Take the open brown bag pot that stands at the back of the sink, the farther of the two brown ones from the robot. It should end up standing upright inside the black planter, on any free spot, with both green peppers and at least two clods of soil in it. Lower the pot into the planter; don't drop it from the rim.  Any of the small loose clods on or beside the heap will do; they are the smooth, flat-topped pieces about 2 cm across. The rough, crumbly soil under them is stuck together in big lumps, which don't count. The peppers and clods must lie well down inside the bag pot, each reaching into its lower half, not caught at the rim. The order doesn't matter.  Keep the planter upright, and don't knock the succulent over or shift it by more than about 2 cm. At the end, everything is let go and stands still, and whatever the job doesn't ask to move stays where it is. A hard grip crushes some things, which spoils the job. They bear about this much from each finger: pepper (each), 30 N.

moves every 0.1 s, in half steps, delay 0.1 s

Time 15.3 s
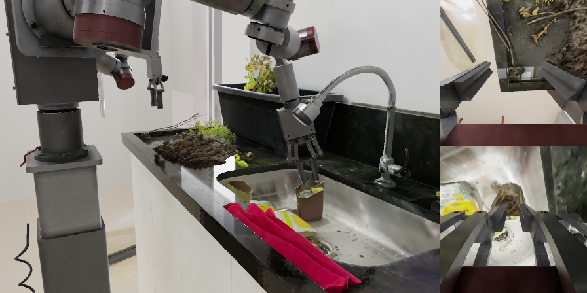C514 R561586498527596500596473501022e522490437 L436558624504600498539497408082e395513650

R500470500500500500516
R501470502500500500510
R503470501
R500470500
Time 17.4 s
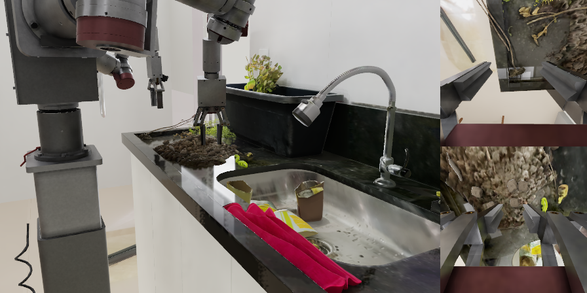C514 R492571538498598522599499512036e503487456 L436558624504600498539497408082e395513650

R500512504
R500524509
R498526510
R498526510500502500500
R498526510
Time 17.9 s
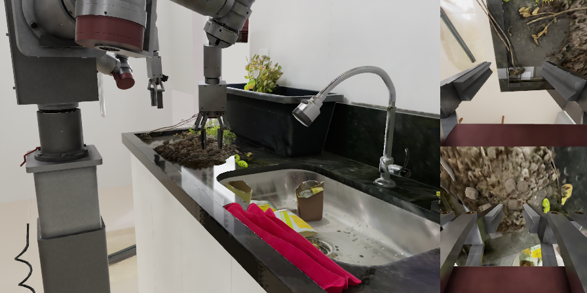C514 R493575539498598522599499511036e502488457 L436558624504600498539497408082e395513650

R497524508
R498516505
R498512505
R500512504
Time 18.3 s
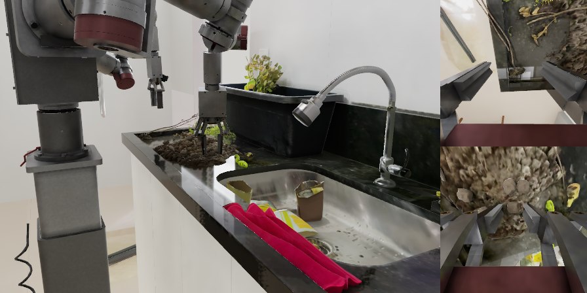C514 R493579541499598522599499510036e499490458 L436558624504600498539497408082e395513650

R499506503500500500472
R498502501500500500472
R500500500500500500483
hold
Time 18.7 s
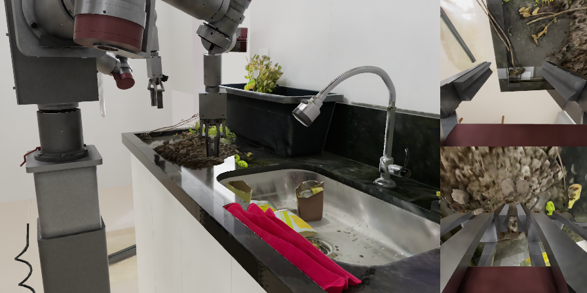C514 R493581541499597522599499510012e498490458 L436558624504600498539497408082e395513650

hold
hold
R502488499
R505476496
R505472496
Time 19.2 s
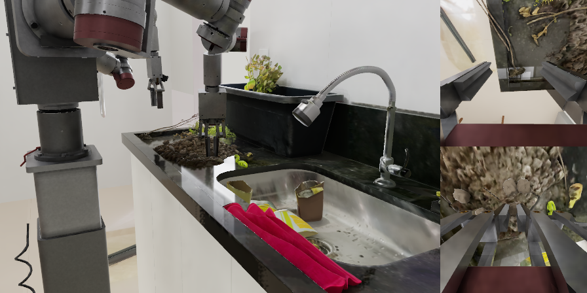C514 R493580541498598522599499510012e498490458 L436558624504600498539497408082e395513650

R507472497
R508472498
R510472498
R505482497
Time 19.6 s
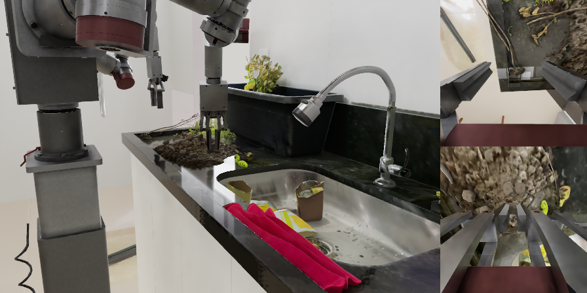C514 R494574540498598522599499511012e500487458 L436558624504600498539497408082e395513650

R502494499
hold
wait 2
R523502493499502498500e510500493
R582508472498504492500e535502477
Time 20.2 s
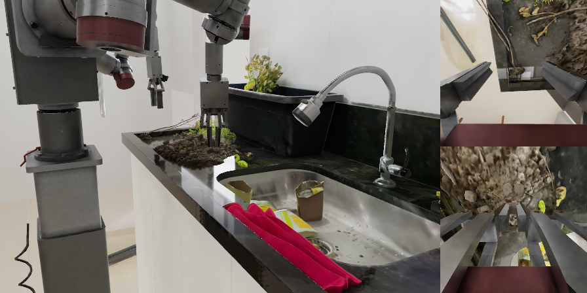C514 R495572540499598522599499510012e504486455 L436558624504600498539497408082e395513650

R649514441497508484500e569504450
R697520403492512479500e589504425
R719524368490514478500e595504406
R710524346488514479500e589502394
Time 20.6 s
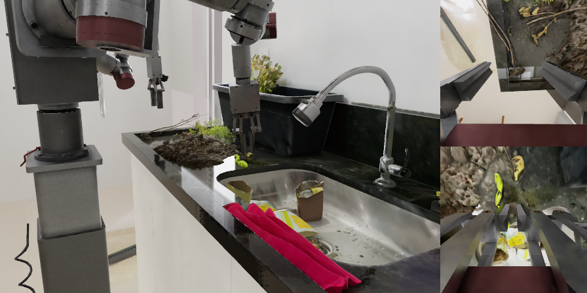C514 R526575526511598519599488505012e515487446 L436558624504600498539497408082e395513650

R679520340485512483500e573498397
R637516358487510486500e552496414
R580510407492508493500e531498443
R532504460496504497500e511500477
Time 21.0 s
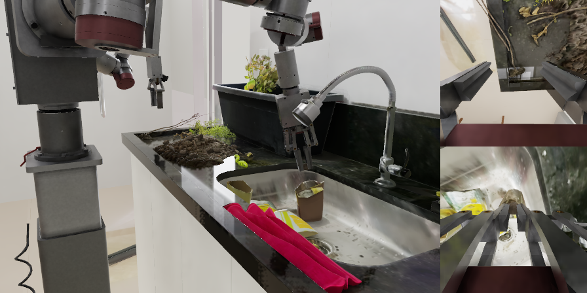C514 R559579496524597508597476499012e528486428 L436558624504600498539497408082e395513650

R507500492
hold
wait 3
R500510509
R500518518
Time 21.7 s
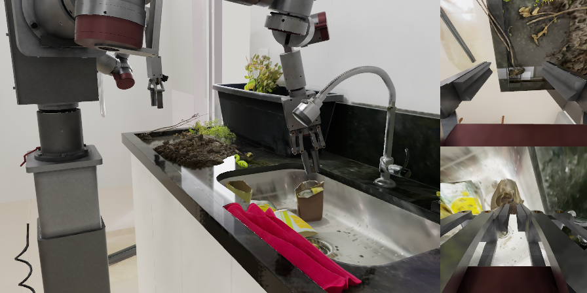C514 R562579494525597507597475499012e529487425 L436558624504600498539497408082e395513650

R499520521
R496518520
R497522512
R498528505
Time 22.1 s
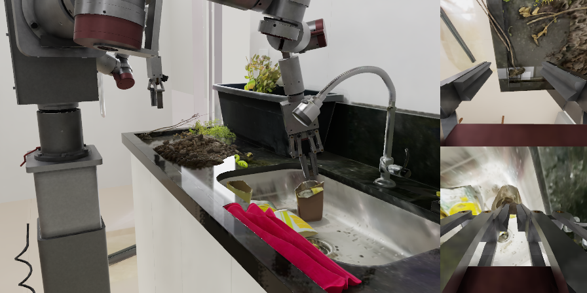C514 R562583498525597507597475499012e527489429 L436558624504600498539497408082e395513650

R500530500
R499530498
R497530499
R498528501
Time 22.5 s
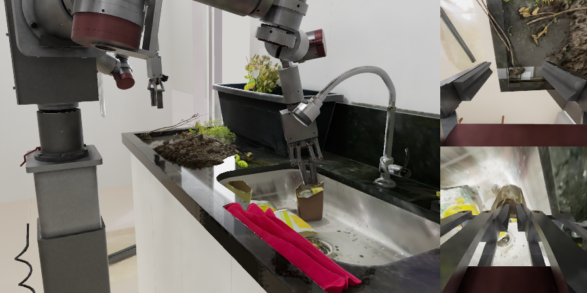C514 R561589498525597507597475499012e526492430 L436558624504600498539497408082e395513650

R500528500
R499528498
R497530499
R498530501
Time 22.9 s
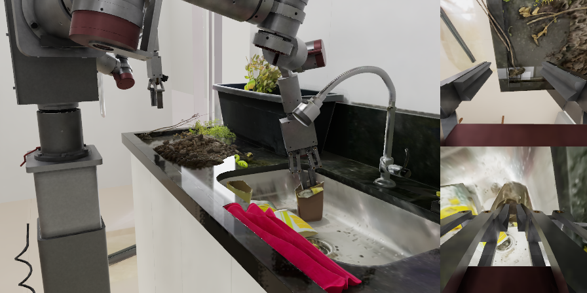C514 R562596498525597507597475499012e525495431 L436558624504600498539497408082e395513650

R498528501
R500528500
R500522500
R497518499
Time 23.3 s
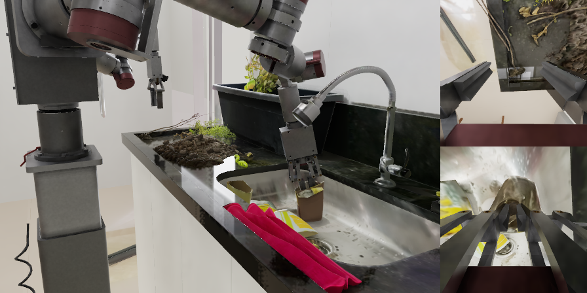C514 R562601498525597507597475499012e523498432 L436558624504600498539497408082e395513650

R497510499500500500507
R499502498500500500507
R500500500500500500505
hold
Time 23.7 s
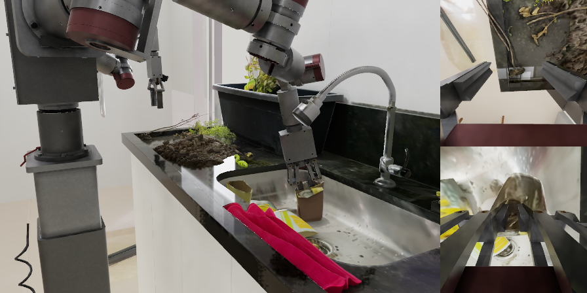C514 R561602498525597507597475499017e523499433 L436558624504600498539497408082e395513650

hold
hold
R500488500
R500476500
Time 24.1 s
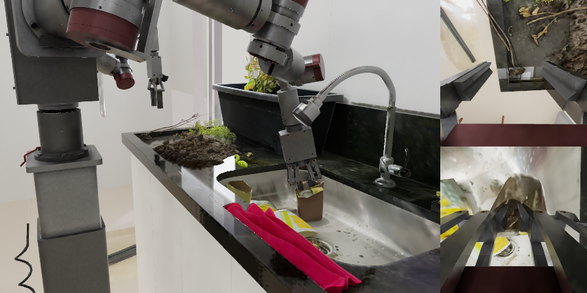C514 R561602498525597507597475499017e523498433 L436558624504600498539497408082e395513650

R502472499
R502470499
R502470499
R503472501
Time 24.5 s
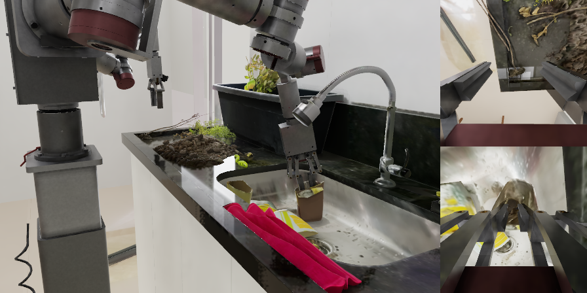C514 R561597498524597507597476499017e525496432 L436558624504600498539497408082e395513650

R503472501
R502472499
R500470500
R502470499
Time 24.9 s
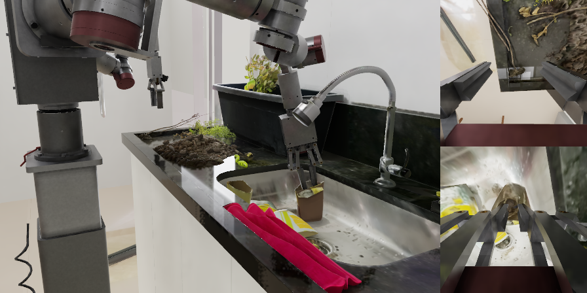C514 R561591498524597507597476499017e526493431 L436558624504600498539497408082e395513650

R502470499
R502472499
R501470502500500500521
R501470502500500500521
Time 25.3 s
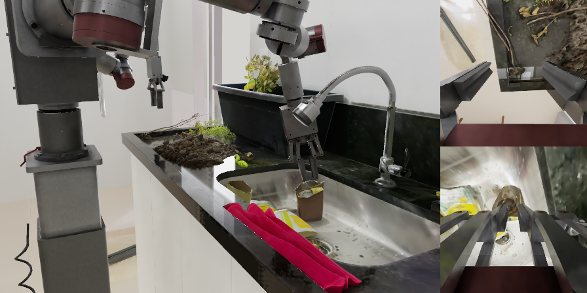C514 R561585498524597507597475500021e527490430 L436558624504600498539497408082e395513650

R500470500500500500512
R500472500
R503472501
R503474501
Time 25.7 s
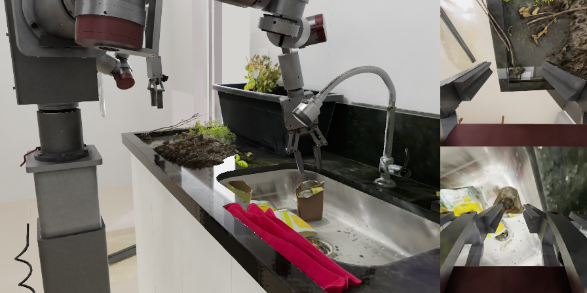C514 R561579498524597507597475500037e527487430 L436558624504600498539497408082e395513650

R500486500
R500496500
hold
hold
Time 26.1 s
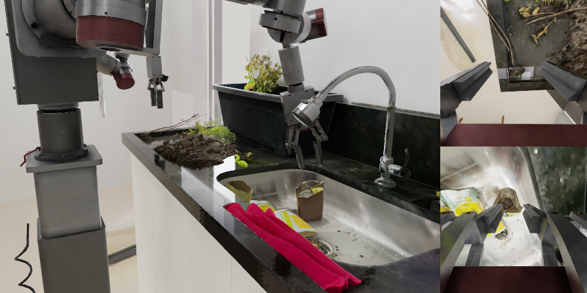C514 R561576498525597507597475500037e527486430 L436558624504600498539497408082e395513650

R472506515503492507500e500506500
R406518553512472525500e500522496
R338516588523452540500e498540492
R306496600535444546500e500550487
R328474585537452540500e499546485
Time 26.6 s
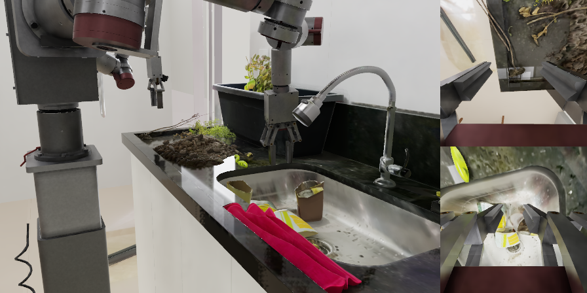C514 R537577512501597523597494524037e527490429 L436558624504600498539497408082e395513650

R391474551525472526500e499530489
R459490517509490509500e498512496
R495500503
hold
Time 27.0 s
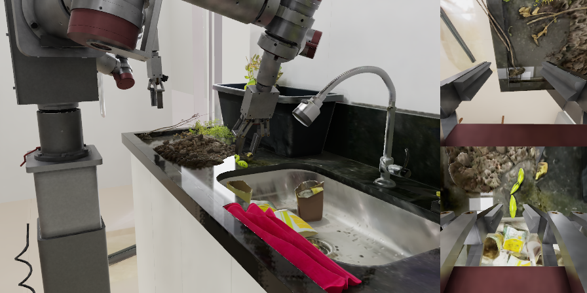C514 R518573521481591535591503542037e527496427 L436558624504600498539497408082e395513650

hold
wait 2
R495510504500502500496
R493522508
R493526508500504500500
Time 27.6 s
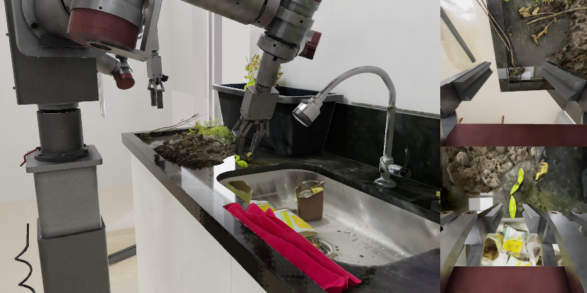C514 R517575522481591536591503541034e527497427 L436558624504600498539497408082e395513650

R493526508
R493526508501504502500
R493524508
R495518504
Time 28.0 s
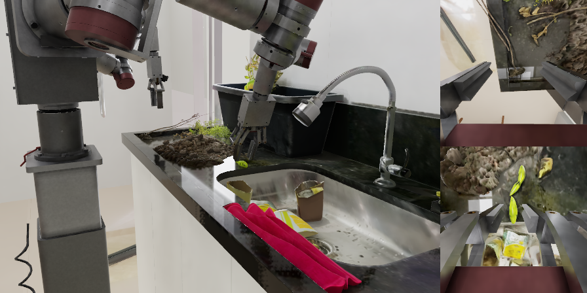C514 R516580524481591537592504538034e526499428 L436558624504600498539497408082e395513650

R495512504
R498510505
R499506503500500500495
R498502501500500500495
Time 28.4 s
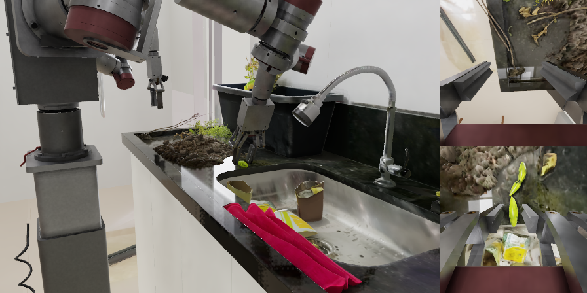C514 R516582525481591536592504538033e525500429 L436558624504600498539497408082e395513650

R500502500500500500491
R500500500500500500491
R500500500500500500491
R500500500500500500491
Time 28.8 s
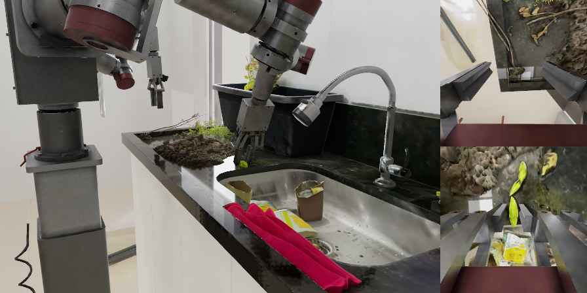C514 R516582525481591537592504538022e525501429 L436558624504600498539497408082e395513650

R500500500500500500491
R500500500500500500492
R500500500500500500494
R500500500500500500495
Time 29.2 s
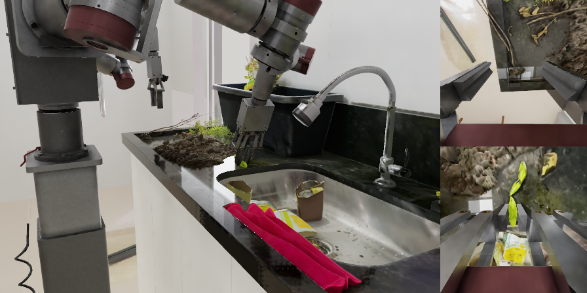C514 R516582525481591537592504538014e525501429 L436558624504600498539497408082e395513650

R500500500500500500495
R502488499500500500506
R505476497
R507472497
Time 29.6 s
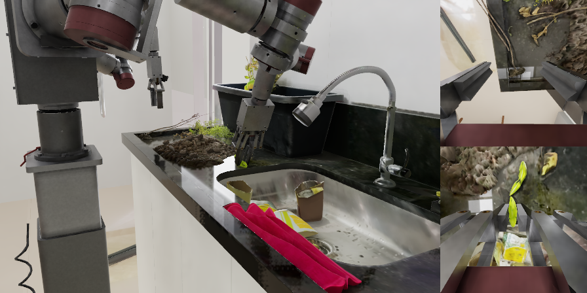C514 R516582524481591536592504538014e525500429 L436558624504600498539497408082e395513650

R507472497
R507472497
R507472497
R506484499
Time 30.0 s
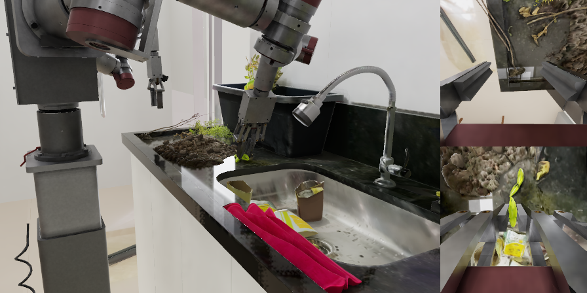C514 R517576523481591536592504539014e526497428 L436558624504600498539497408082e395513650

R503494501
hold
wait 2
R503502496497504499500e500498500
R511506490495510498500e501496502
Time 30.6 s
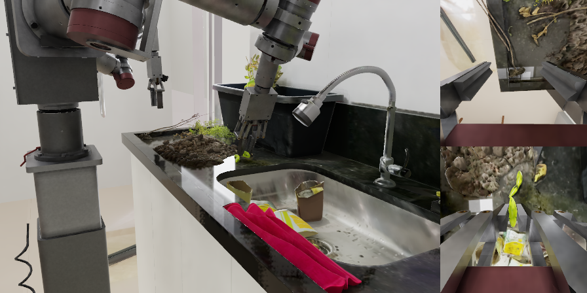C514 R518574523482591536593504537014e527496428 L436558624504600498539497408082e395513650

R523512483490516498500e501494502
R534516473486524498500e501490502
R542518467484532494500e501488502
R550518461483536492500e501486502
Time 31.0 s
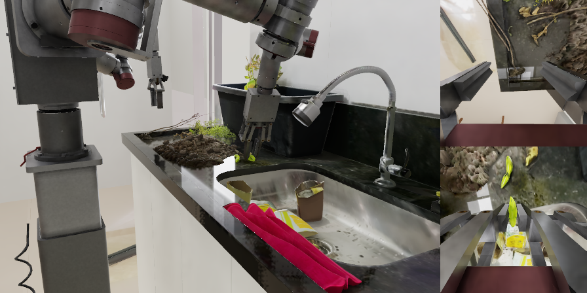C514 R523577519488594531597505522014e527495429 L436558624504600498539497408082e395513650

R559516457482540491500e502484504
R565512454483546488500e500484504
R568508452484546485500e502484504
R568504452486544484500e500482504
